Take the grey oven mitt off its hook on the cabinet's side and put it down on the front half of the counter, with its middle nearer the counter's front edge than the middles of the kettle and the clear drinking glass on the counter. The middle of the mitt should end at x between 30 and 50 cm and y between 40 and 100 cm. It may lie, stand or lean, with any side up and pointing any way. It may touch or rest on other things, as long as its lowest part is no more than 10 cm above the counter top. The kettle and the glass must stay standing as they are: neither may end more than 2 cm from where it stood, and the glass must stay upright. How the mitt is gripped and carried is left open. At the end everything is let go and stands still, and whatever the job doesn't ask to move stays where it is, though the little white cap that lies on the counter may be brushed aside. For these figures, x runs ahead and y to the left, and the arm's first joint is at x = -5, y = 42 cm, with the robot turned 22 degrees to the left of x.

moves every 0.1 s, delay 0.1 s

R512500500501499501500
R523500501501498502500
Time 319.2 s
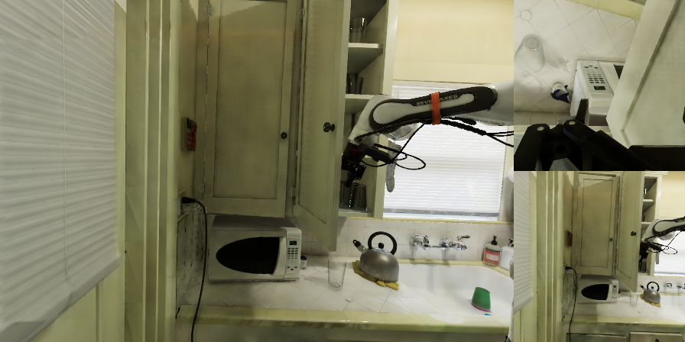C503 R580519452468592522408475470088e679471345

R547499502503496504500
R566498501504493507500
R581497499506491510500
R588497496506490512500
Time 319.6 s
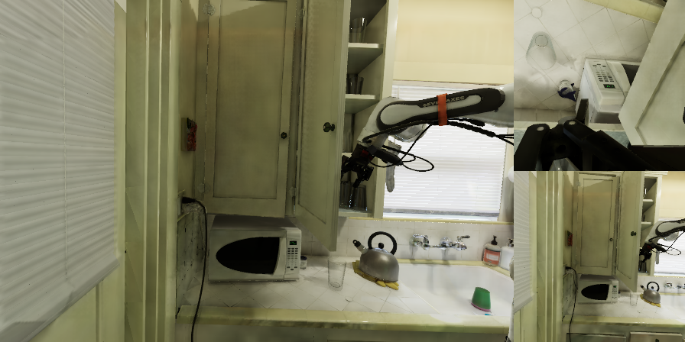C503 R595519456465591522410474466088e684473341

R589497496507489513500
R587498496508488514500
R584499499509486515500
R581499501509485516500
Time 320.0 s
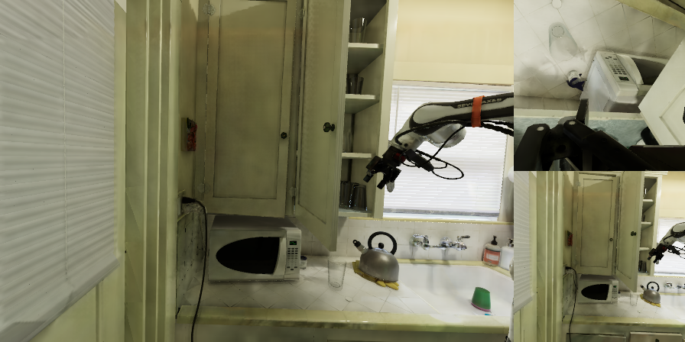C503 R623518459453585525416467456088e696479332

R579499505509483517500
R577498508509482518500
R575496514510480519500
R573494520511479520500
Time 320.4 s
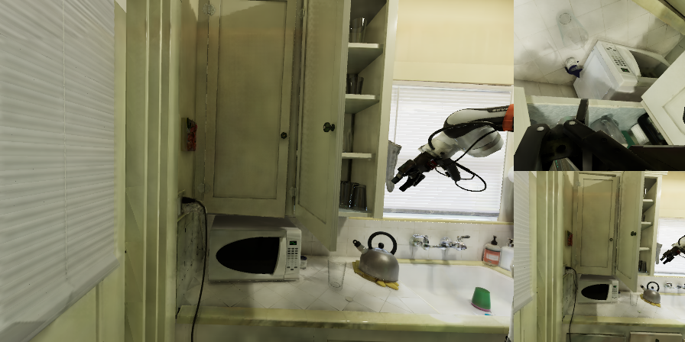C503 R650520463437574524429459442088e708486330

R570490529513477522500
R568488537514476524500
R561487549515475525500
R554488559515475524500
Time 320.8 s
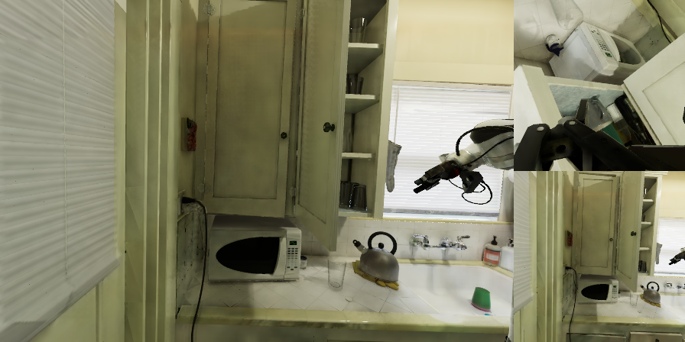C503 R671519471417554517454454424088e722491342

R543488573515476522500
R534487582515478520500
R525486584514480518500
R521484581513481518500
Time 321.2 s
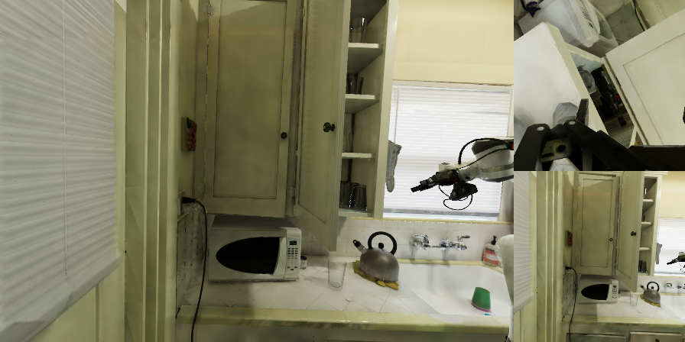C503 R682519492406534504481458411088e734499369

R518485565510484516500
R519489550508488513500
R518494530506492509500
R517496515504495506500
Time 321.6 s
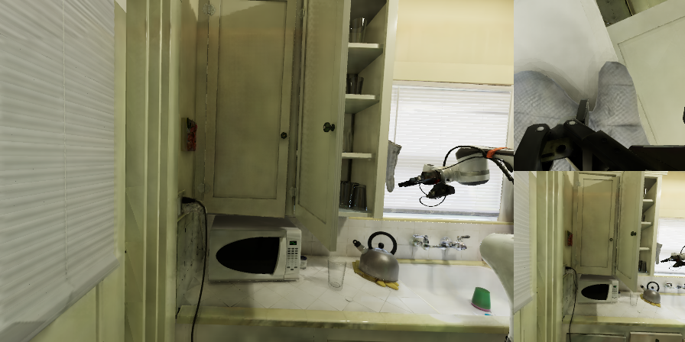C503 R683517510403522493498463407088e737510394

R515496505503498503500
R512497501
R509498500
R506498499
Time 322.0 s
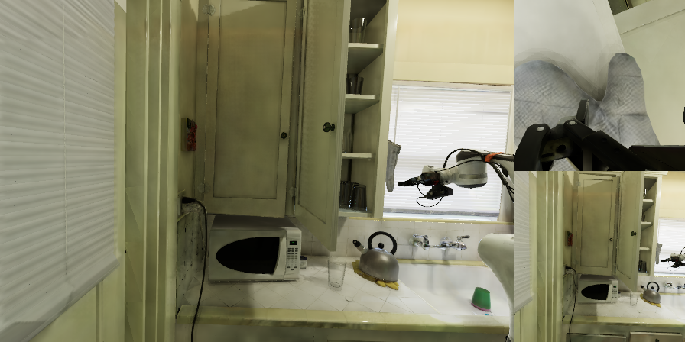C503 R686516511402519493500465406088e738514399

R504499500
hold
hold
hold
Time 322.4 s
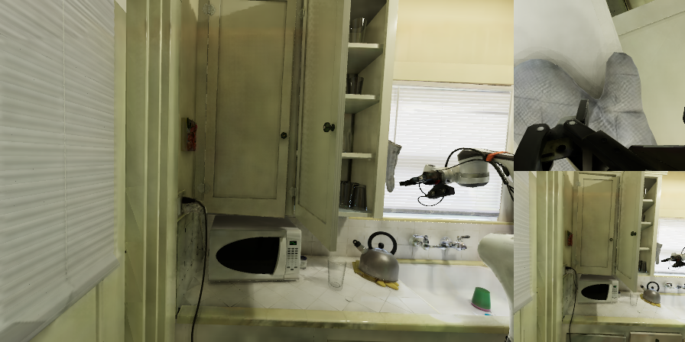C503 R687515511402520492500465406088e738514399

hold
hold
hold
hold
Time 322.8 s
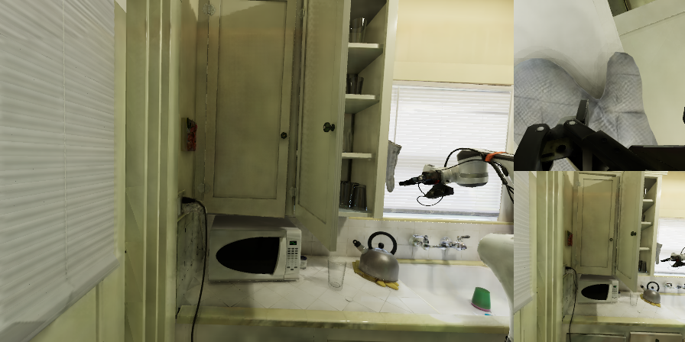C503 R687516511402519492501466406088e737514399

hold
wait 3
R489505499500495499478
R477511498499490498478
R463515499499489497479
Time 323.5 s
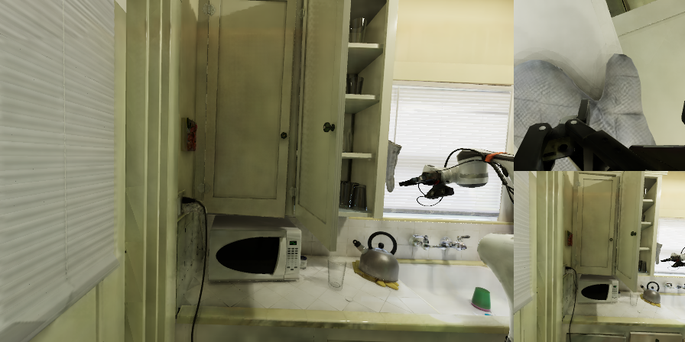C503 R685517510403520489504466406075e737515401

R453517501500490498490
R458514500500494499500
R467511497
R477508496
